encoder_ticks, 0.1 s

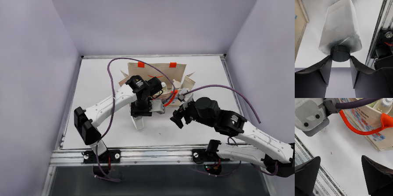R joints 59 47 57 -41 8 5, 153 -92 262, 55 65 -52, 76 -65 0, 78. L joints -54 95 98 -91 -1 38, 182 109 211, 2 -1 -100, -100 3 -2, 34. Camera -167 50 963, 50 0 -87, -1 -100 0
2717,2578,2695,1582,2143,2103,78,1439,3134,3162,1007,2035,2485,34

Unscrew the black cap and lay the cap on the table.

2772,2534,2547,1728,2124,2089,78,1419,3137,3190,973,2056,2382,0
